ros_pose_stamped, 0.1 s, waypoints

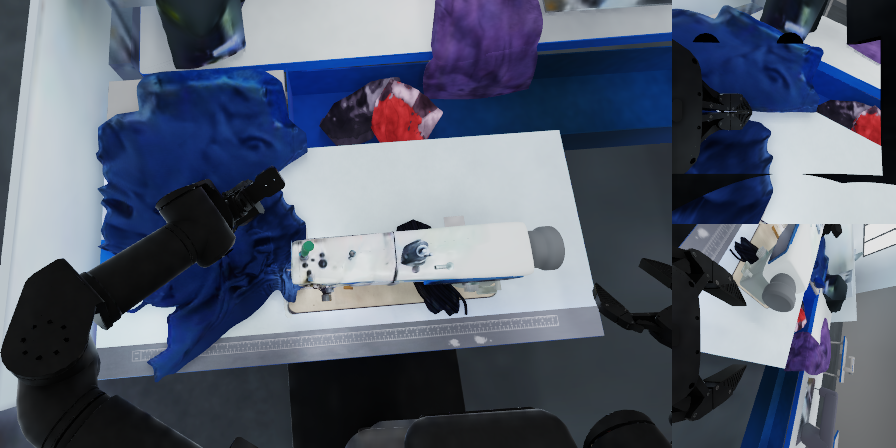R 268 -462 156, 76 28 -59, 37 -93 4, 108. L 542 293 32, 50 0 -87, -77 -46 -44, 0. Camera 240 121 948, 21 -3 -98, -8 -100 1
right_pose: {position: {x: 0.2678, y: -0.4617, z: 0.1564}, orientation: {x: -0.874, y: -0.174, z: -0.448, w: 0.069}}
right_gripper: {position: 0.1078}
left_pose: {position: {x: 0.5422, y: 0.2929, z: 0.0324}, orientation: {x: -0.825, y: 0.502, z: -0.222, w: 0.134}}
left_gripper: {position: 0.0000}

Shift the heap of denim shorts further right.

left_pose: {position: {x: 0.5423, y: 0.2931, z: 0.0255}, orientation: {x: -0.826, y: 0.500, z: -0.225, w: 0.133}}
